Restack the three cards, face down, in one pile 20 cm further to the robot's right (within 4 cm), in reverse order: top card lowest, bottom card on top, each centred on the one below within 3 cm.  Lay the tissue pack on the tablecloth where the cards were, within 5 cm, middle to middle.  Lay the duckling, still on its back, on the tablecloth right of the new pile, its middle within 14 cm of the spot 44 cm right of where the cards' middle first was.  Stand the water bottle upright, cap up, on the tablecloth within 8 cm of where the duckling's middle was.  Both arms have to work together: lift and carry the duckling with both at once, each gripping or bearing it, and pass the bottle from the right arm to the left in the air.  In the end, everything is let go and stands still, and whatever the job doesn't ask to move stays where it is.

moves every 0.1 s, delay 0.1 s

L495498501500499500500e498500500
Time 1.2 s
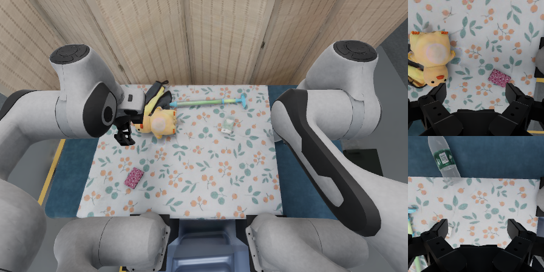C567 R564644316502600500499500400085e562560198 L436647317500600498502498400085e436559200

L482492504501496499500e494500500
L461484508502492499500e488500501
L441479508503488499500e482500501
L427479503502486499500e478501501
L416483496501484499500e475502500
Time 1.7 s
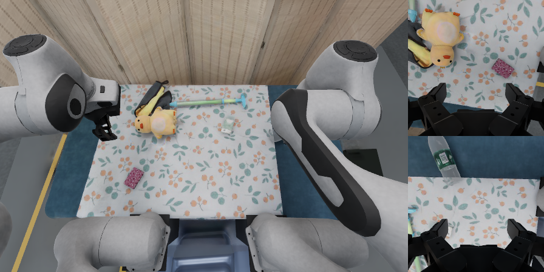C567 R564644316502600500499500400085e562560198 L414639319502600503519502402085e432560200

L408488487500482500500e474503500
L406495479499481501500e475504499
L415502472498482501500e478505498
L427506470497484500500e481505498
L445506473497488500500e486504498
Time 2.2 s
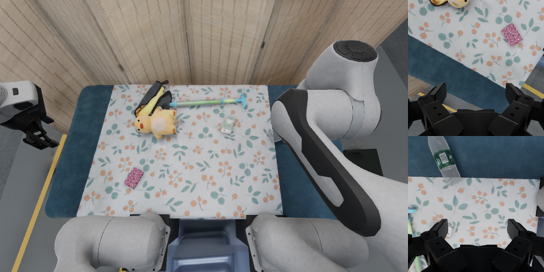C567 R564644316502600500499500400085e562560198 L366638306501600501552501415085e422562199

L468504483498493501500e491503499
L489502495e497501500
hold
hold
hold
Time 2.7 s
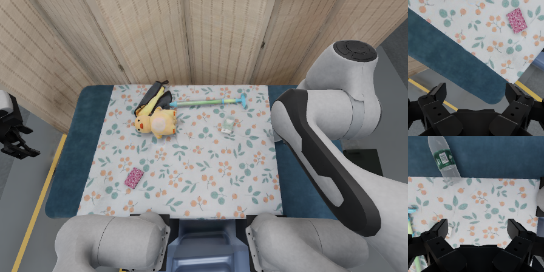C567 R564644316502600500499500400085e562559199 L360639303500600500555500417085e419562199

hold
R498500503e501498503
R490501511500497498500e503494512
R478503523501493497500e506488526
R463507535501489495500e507484541
R449511541501486495500e505482552
R433516544501483494500e499484562
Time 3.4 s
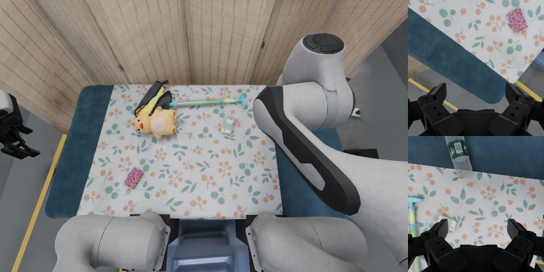C567 R550647328508600502515501401085e563556212 L360639303500600500555500417085e419562199

R414523542502481495500e491488568
R398531534503479496500e482494571
R382539522503477498500e471501571
R372546505502476500500e460509567
R367553486501476502500e451517561
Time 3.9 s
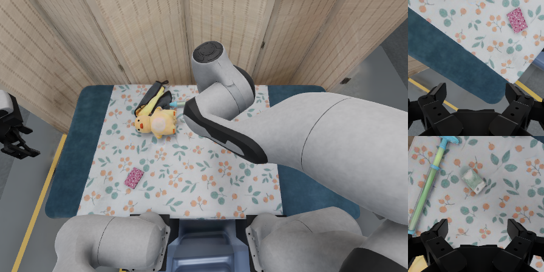C567 R495664340510599511554504416085e552554244 L360639303500600500555500417085e419562199

R368559466500477504500e445524552
R375561448499478504500e441530539
R388560435498480505500e441534528
R405555430497483505500e446535519
R424550430497485505500e453533510
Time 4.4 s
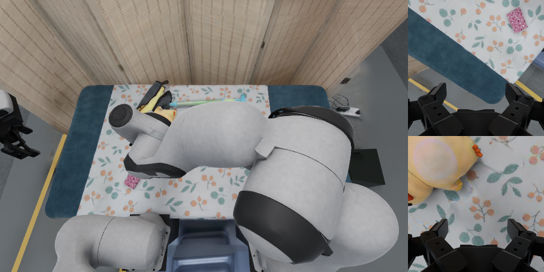C567 R429698307496600508584508446085e524568264 L360639303500600500555500417085e419562199

R442542437497488504500e461530504
R460530451498492503500e472523501
R479516474498496501500e485513501
R493505493e495505501
R500500502
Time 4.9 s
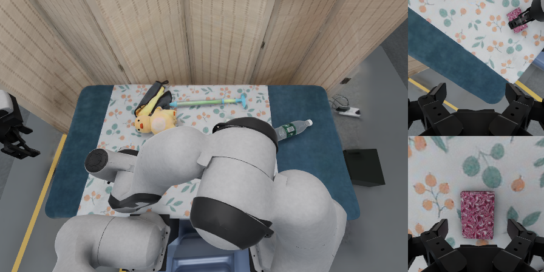C567 R415709289492600504589509455085e511578266 L360639303500600500555500417085e419562199

hold
hold
hold
R500506500500500500483
R499510499500500500483
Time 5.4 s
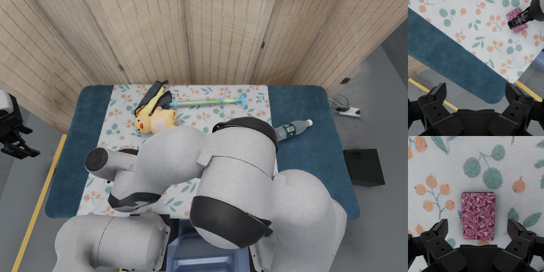C567 R415709289493600504589508455081e511578266 L360639303500600500555500417085e419562199

R499512500500500500487
R498510501501500501495
R498507502
R498508500
R499509500
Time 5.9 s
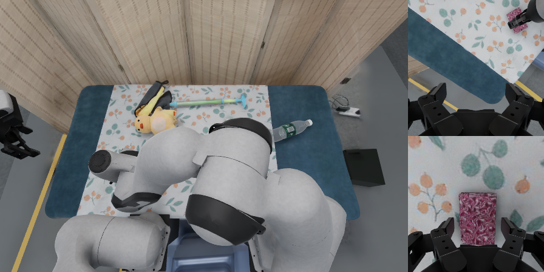C567 R415714289492600504589509455068e509580267 L360639303500600500555500417085e419562199

R498508501
R498504502500500500479
R499502501500500500479
R499500501500500500483
R500501500500500500491
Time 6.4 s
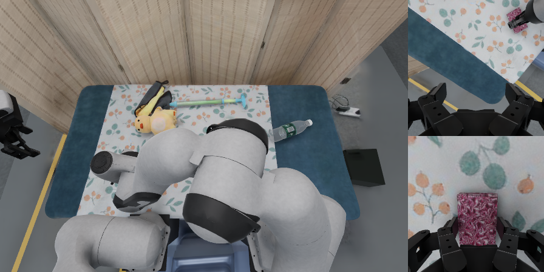C567 R414716289492600504589509455053e508582267 L360639303500600500555500417085e419562199

R500502501500500500494
R499501501500500500494
R499501501500500500494
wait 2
R503492500500500500473
R505482500
R516478501
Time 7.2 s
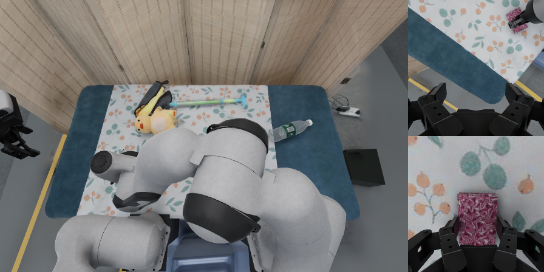C567 R416712289492600504589509455053e511579266 L360639303500600500555500417085e419562199

R524481500500500499490
R531492500499500498490
R530495500498500498490
R530495500
R531495500499500499490
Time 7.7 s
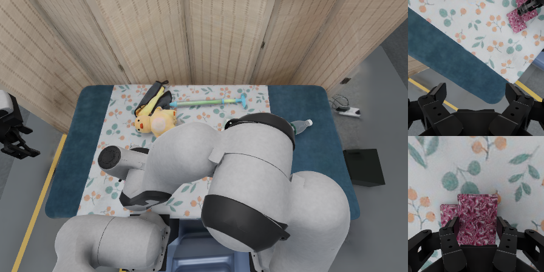C567 R430709290495600503589505455053e518572265 L360639303500600500555500417085e419562199

R531497499
R531498500499500499490
R531498501
R531497501499500499490
R530497500
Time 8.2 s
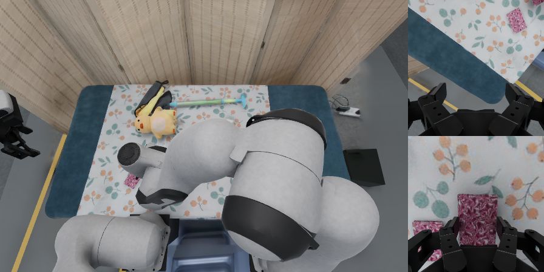C567 R446709291498600501589503455053e526566263 L360639303500600500555500417085e419562199

R530498500499500499490
R531500501499500499490
R530501501499500498490
R518499500
R514501499
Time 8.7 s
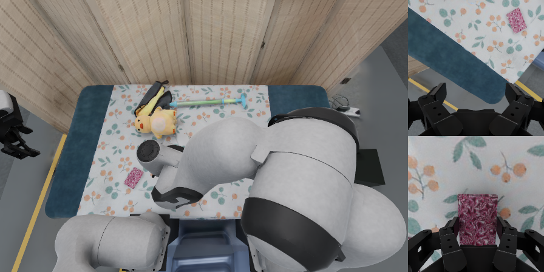C567 R459709292500600500589500455053e531563262 L360639303500600500555500417085e419562199

R513503499
R518505501
R511502501
R504503500
R502505499
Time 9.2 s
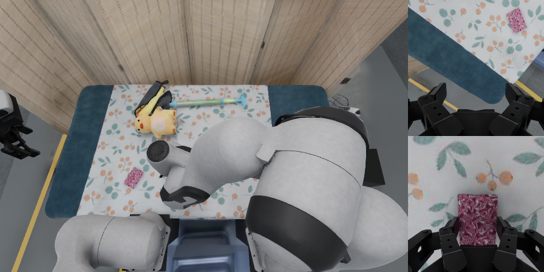C567 R464712292500600500589500455053e532563262 L360639303500600500555500417085e419562199

R503508500
R502507500
R501506500
R501506500
R502505500
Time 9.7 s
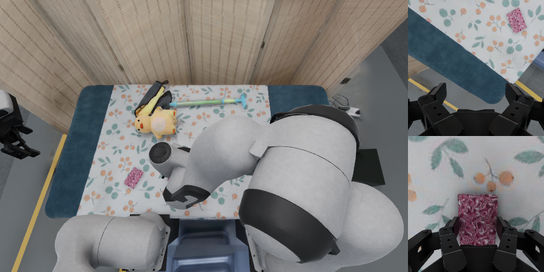C567 R464715292500600500589500455053e530564264 L360639303500600500555500417085e419562199

R501502501
hold
hold
hold
R500499500500500500516
R500499500500500500516
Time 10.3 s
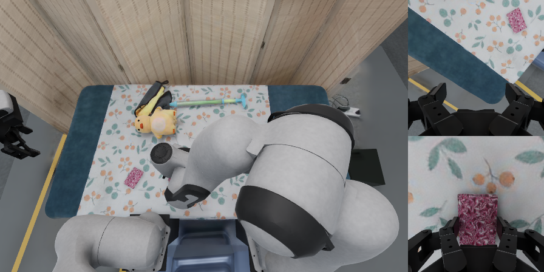C567 R465716292500600500589500455056e531564264 L360639303500600500555500417085e419562199

R498490500500500500516
R495482499500500500509
R485481498
R477488497
R471496497500500501500
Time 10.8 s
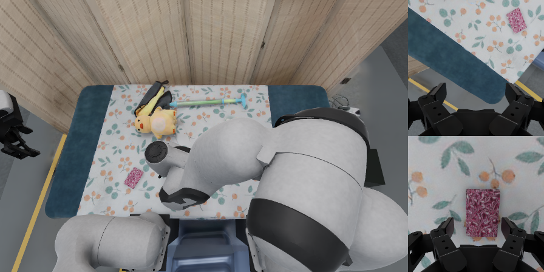C567 R459710292500600501589501455069e531563262 L360639303500600500555500417085e419562199

R470499497
R471500497
R470501499
R470501500500501501500
R470501499
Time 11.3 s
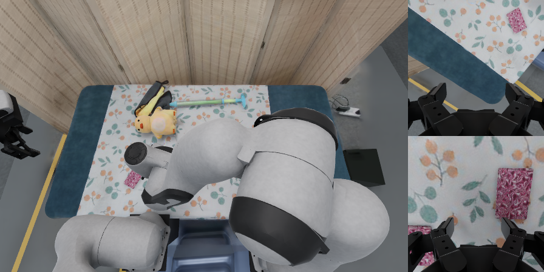C567 R444709291498600501589502455069e525567264 L360639303500600500555500417085e419562199

R471501498
R470501499501500500500
R469502499
R471502499
R470503498500500501500
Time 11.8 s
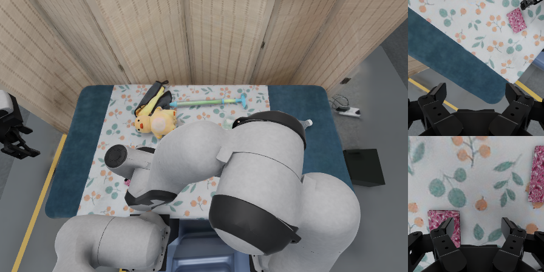C567 R429709289497600502589504455069e518572265 L360639303500600500555500417085e419562199

R471503499
R483503499
R486504500
R486504501
R483505499
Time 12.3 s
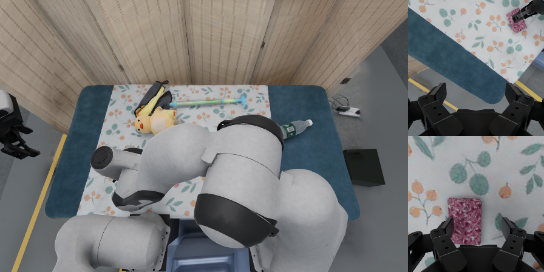C567 R419710289496600502589505455069e512577266 L360639303500600500555500417085e419562199

R489505499
R495505501
R498507501
R497509500
R496509500
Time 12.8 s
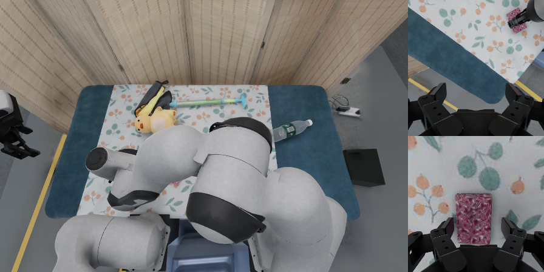C567 R415714289496600502589504455069e509581267 L360639303500600500555500417085e419562199

R497507501
R497508500
R497506500
R498504500
hold
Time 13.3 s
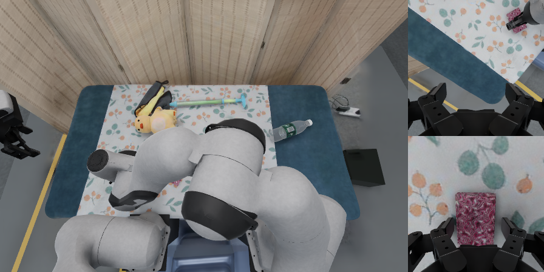C567 R414717289496600502589504455069e508583268 L360639303500600500555500417085e419562199

hold
hold
hold
R500500500500500500478
R500500500500500500478
R500500500500500500482
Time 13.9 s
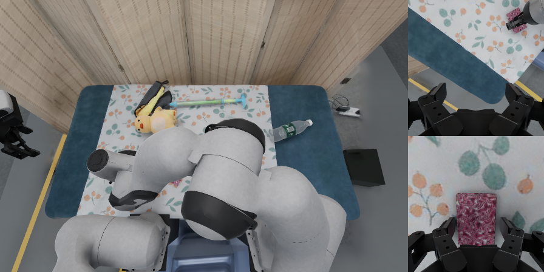C567 R415716289496600502589504455054e508583268 L360639303500600500555500417085e419562199

R499501500500500501491
R500502500500500500495
R500502500500500500495
R500502500500500500495
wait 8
R502492500500500500473
R505483501
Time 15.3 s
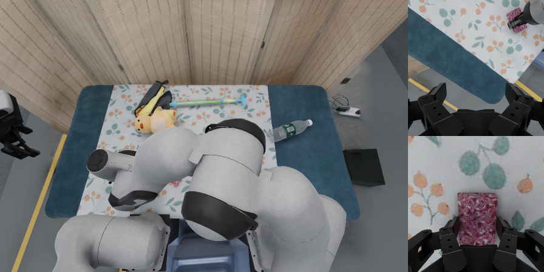C567 R414716289496600502589505455052e509581267 L360639303500600500555500417085e419562199

R515479501
R525482500
R531491500
R531494500499500499490
R532495500
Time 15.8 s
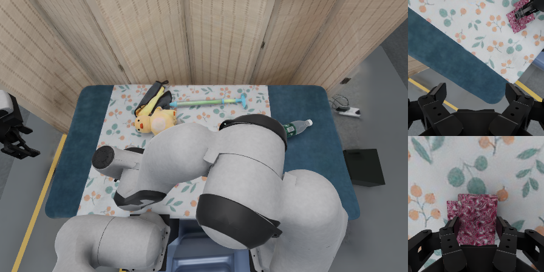C567 R427709290497600502589504454052e516574265 L360639303500600500555500417085e419562199

R531495500499499499490
R532497501
R532498501499500499490
R531497500
R531497500
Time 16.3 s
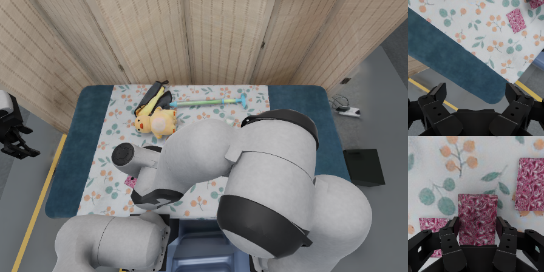C567 R442708291499600502589502455052e524567264 L360639303500600500555500417085e419562199

R532497501
R533498501499500499490
R531499500
R529500500
R519500500499500500490
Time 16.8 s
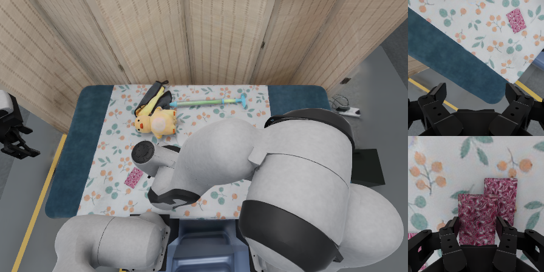C567 R456708292500600501589501455052e530563262 L360639303500600500555500417085e419562199

R516502500
R514503500
R518504500
R512502500
R505503500
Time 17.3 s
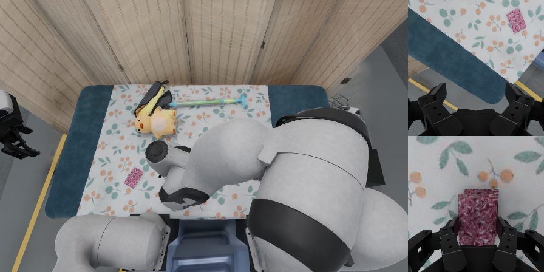C567 R463710292499600500589501454052e532562261 L360639303500600500555500417085e419562199

R502506500
R503509500
R503508500
R502506500
R502506500
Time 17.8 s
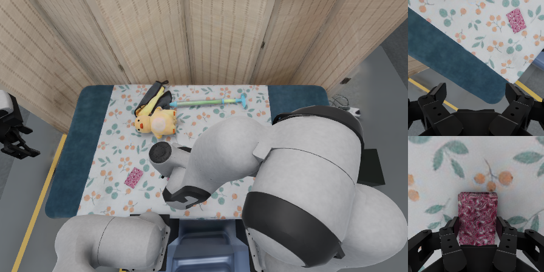C567 R464714292499600500589501455052e531563263 L360639303500600500555500417085e419562199

R502506500
R501503500
hold
hold
hold
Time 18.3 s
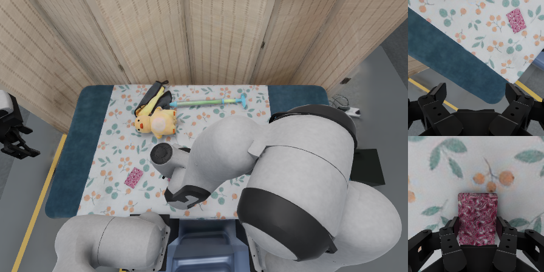C567 R464715292499600500589501455052e530564264 L360639303500600500555500417085e419562199

hold
hold
hold
hold
R501500500500500499516
R501500500500500499516
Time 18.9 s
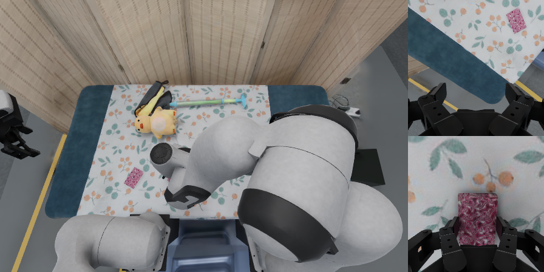C567 R465715292500600500589500455052e531564263 L360639303500600500555500417085e419562199

R497491500500500500516
R493482501500500500509
R484482499
R477488498
R471498497
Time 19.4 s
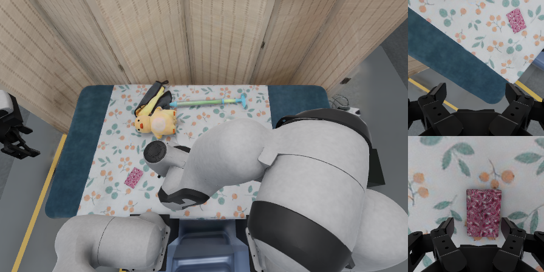C567 R458709292500600501589500455068e531563261 L360639303500600500555500417085e419562199

R470500498
R470500498
R470501499
R470502499
R470503499
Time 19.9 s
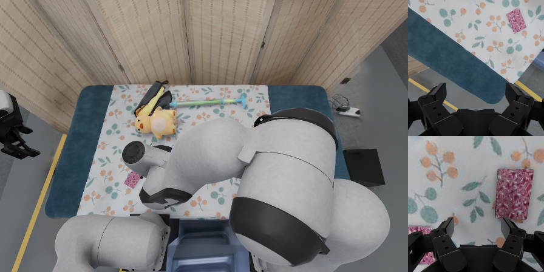C567 R442709291500600500589500455068e524568264 L360639303500600500555500417085e419562199

R470502499
R470502499
R470502499
R470503499
R470504499
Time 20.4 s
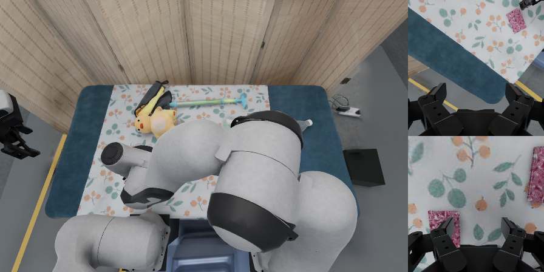C567 R429709290500600500589500455068e517573266 L360639303500600500555500417085e419562199

R471504500
R482503501
R486504500
R487505500
R483506499
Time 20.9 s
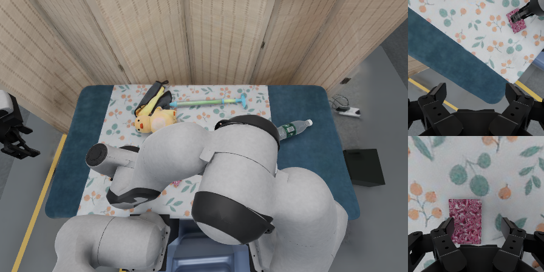C567 R419711289500600500589500455068e511579267 L360639303500600500555500417085e419562199

R489505500
R495506501
R498508501
R497510500
R497509500
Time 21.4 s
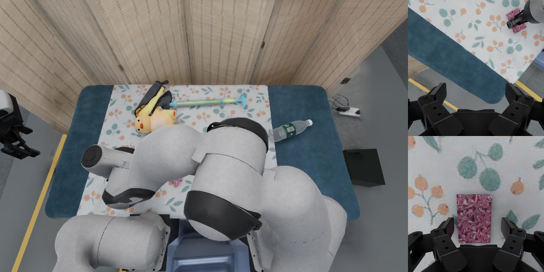C567 R415714289501600500589500455068e508582268 L360639303500600500555500417085e419562199

R497507501
R497508501
R497507501
R498504500
hold
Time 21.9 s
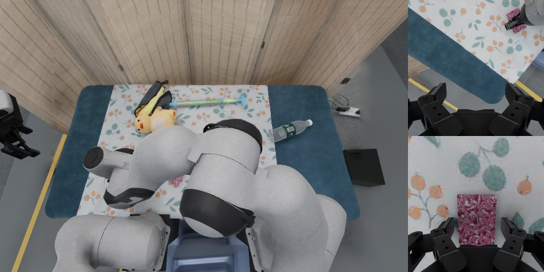C567 R414717289501600500589500455068e507584268 L360639303500600500555500417085e419562199

hold
hold
hold
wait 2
R500501500500501500479
R500501500500501500479
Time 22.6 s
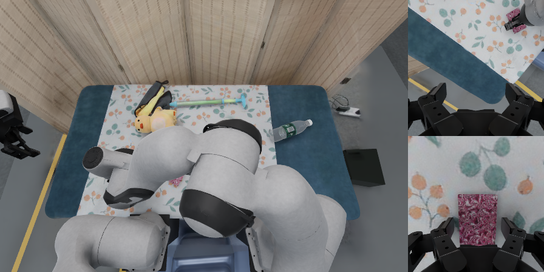C567 R414717289501600500589500454064e507585268 L360639303500600500555500417085e419562199

R500500501500500500482
R501501500500500500491
R501501500500500500494
R501501500500500500494
R501501500500500500494
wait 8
R504492500500500500473
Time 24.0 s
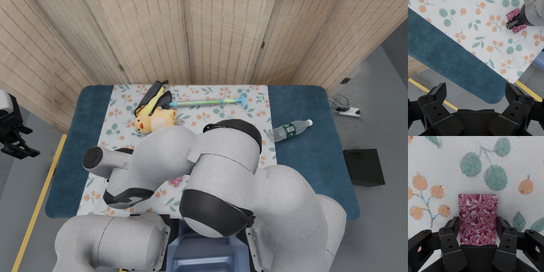C567 R414717290500600500589500454053e507583268 L360639303500600500555500417085e419562199

R506482500
R515478501
R521480500
R529490500
R529493501
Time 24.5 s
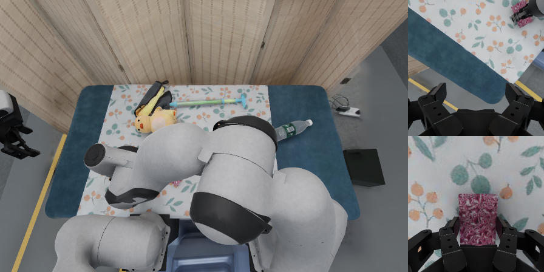C567 R423710290501600501589499454053e513577267 L360639303500600500555500417085e419562199

R529493501
R529494501
R529496500
R529496501
R529495501
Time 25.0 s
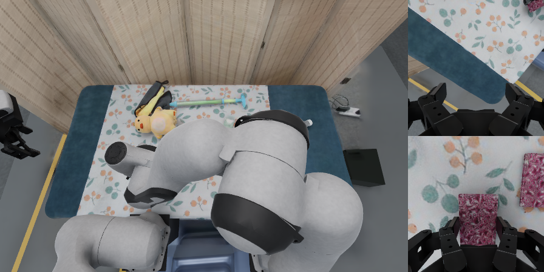C567 R440709291501600501589499454053e522569264 L360639303500600500555500417085e419562199

R529495501
R529496500
R529497501
R529498501
R528499501
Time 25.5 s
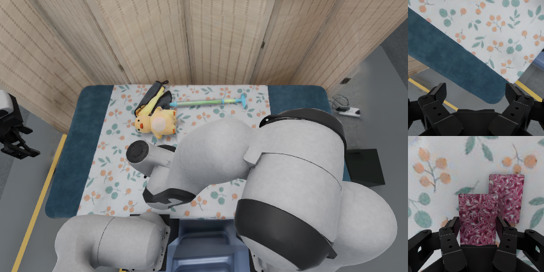C567 R455708292501600500589499454053e529564262 L360639303500600500555500417085e419562199

R517499500500499501490
R513500500
R512502501
R515503501
R509501502
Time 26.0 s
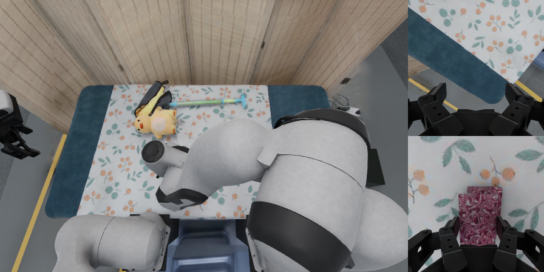C567 R463710292501600500589499455053e532562261 L360639303500600500555500417085e419562199

R503502501
R500505501
R501508501
R500507501
R500505501
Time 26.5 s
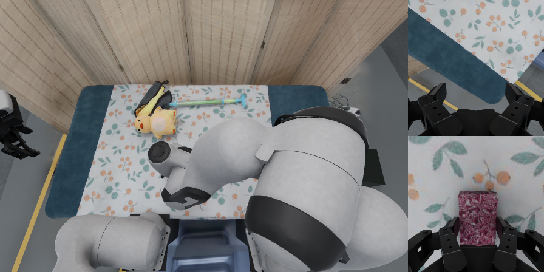C567 R465713292500600500589500455053e532563262 L360639303500600500555500417085e419562199

R500505501
R500506501
R499503501
R498499501
R498498500
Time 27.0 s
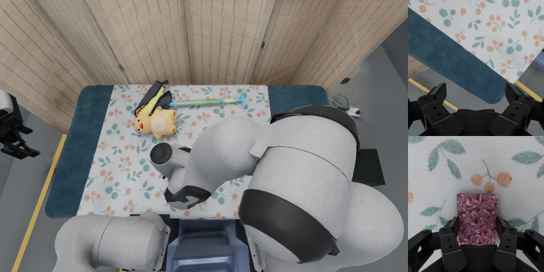C567 R465715292500600500589500455053e531564264 L360639303500600500555500417085e419562199

R499498501
R499499501
hold
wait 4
R500500500500500500516
R500500501500500500516
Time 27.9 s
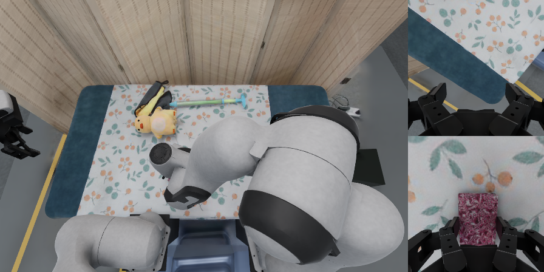C567 R465715292500600500589500455056e532563262 L360639303500600500555500417085e419562199

R501490502500500500516
R502480502500499500509
R510477508499499500507
R517483513499499500506
R522494520499499500506
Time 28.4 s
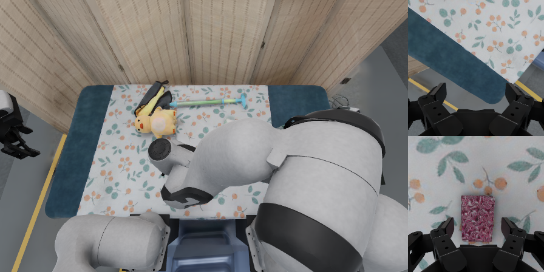C567 R468707296501600500590500456074e536560260 L360639303500600500555500417085e419562199

R521497521500498501500
R521498519500497501500
R522498520
R522500521499498500500
R521501522
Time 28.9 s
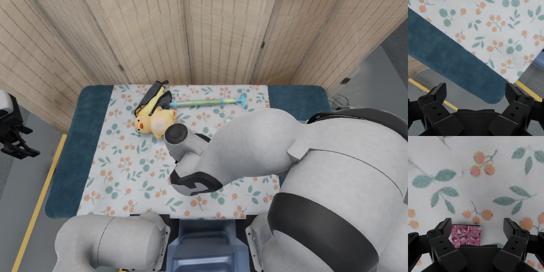C567 R480707308500600500591500459075e541559261 L360639303500600500555500417085e419562199

R522501521500498500500
R521501521
R521501521500498501500
R522502522
R522502522500498501500
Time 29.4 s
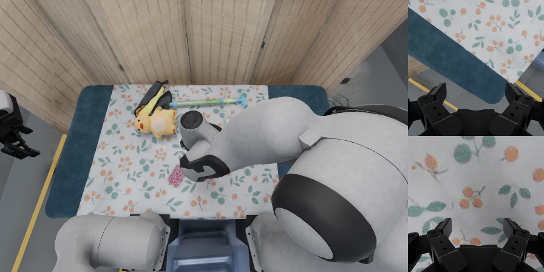C567 R490707318500600500592500461075e544559263 L360639303500600500555500417085e419562199

R520502521
R519501521500498500500
R521501522
R521502522
R521502522499498500500
